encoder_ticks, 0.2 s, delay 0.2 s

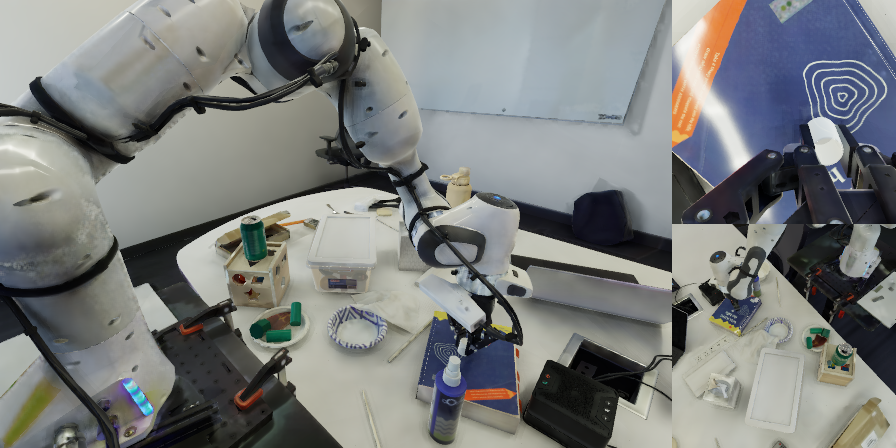R joints -10 55 -16 -101 29 151 -28, 558 -279 68, -1 2 -100, 32 95 1, 22. Camera -3 -463 626, 63 64 -44, 71 -71 -3
1937,2672,1861,901,2381,3771,1729,22

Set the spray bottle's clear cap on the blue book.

1941,2678,1859,907,2381,3777,1742,0
